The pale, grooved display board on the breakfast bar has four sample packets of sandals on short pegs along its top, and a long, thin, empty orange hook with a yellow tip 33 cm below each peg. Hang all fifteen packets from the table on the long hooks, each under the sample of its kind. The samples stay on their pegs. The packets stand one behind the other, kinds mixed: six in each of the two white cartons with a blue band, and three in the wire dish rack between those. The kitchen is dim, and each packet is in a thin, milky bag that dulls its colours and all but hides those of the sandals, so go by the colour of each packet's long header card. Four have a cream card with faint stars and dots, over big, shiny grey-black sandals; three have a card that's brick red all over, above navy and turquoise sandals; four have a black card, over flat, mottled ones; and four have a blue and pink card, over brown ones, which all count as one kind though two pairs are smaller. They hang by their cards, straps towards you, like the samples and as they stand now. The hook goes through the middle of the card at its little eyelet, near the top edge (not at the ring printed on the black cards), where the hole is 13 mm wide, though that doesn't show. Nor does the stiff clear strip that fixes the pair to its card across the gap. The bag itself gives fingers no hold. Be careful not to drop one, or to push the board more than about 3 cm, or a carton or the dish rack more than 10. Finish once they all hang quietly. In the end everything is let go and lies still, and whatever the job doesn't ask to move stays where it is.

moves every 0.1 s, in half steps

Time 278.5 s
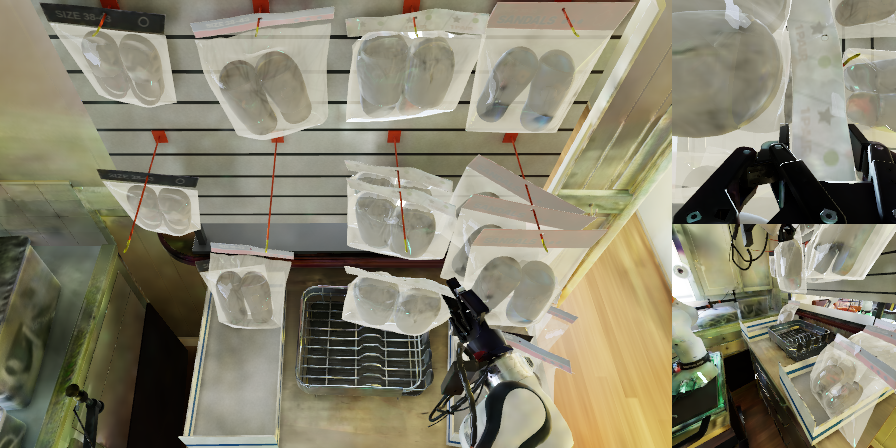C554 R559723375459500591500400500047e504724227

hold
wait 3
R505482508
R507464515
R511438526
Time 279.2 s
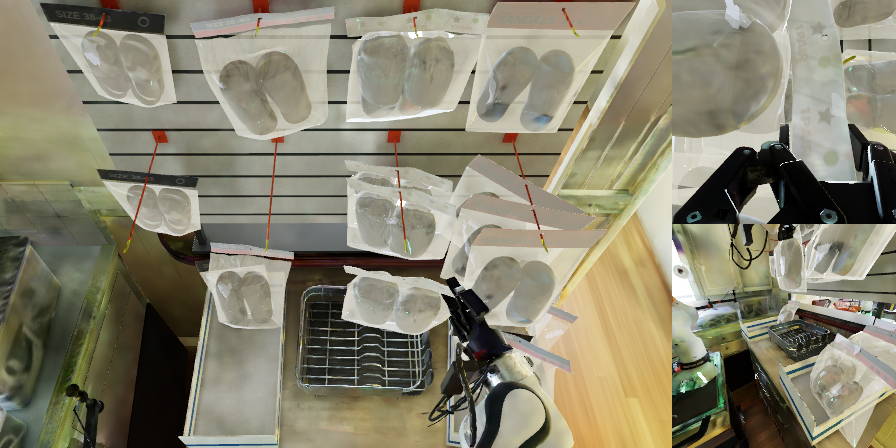C554 R559721375459499591500400499047e504724227

R517418534
R515432540
R515456543495502503490
R512478542492500503490
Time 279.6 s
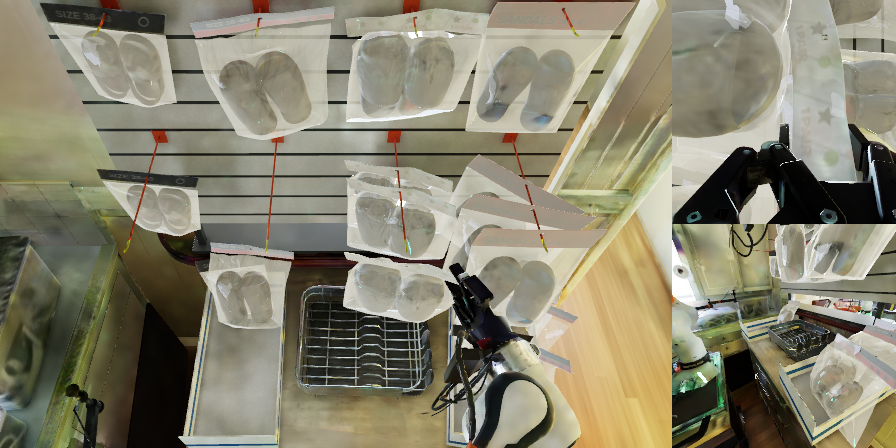C554 R559712377459498591499400497047e504723229

R511488540492500503490
R510492534493500504490
R510494527493500504490
R509494522495500503490
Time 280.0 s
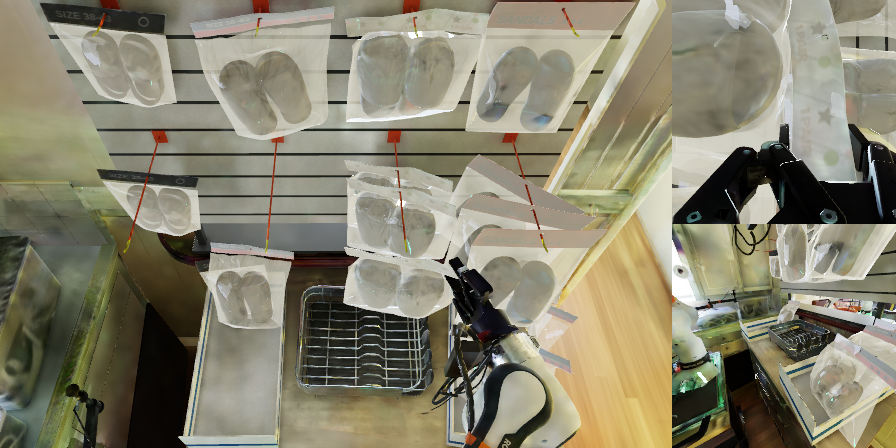C554 R559712379459499591498400498047e505722231

R509494518496502505490
R509494518496500505490
R508494516496500505490
R508494516
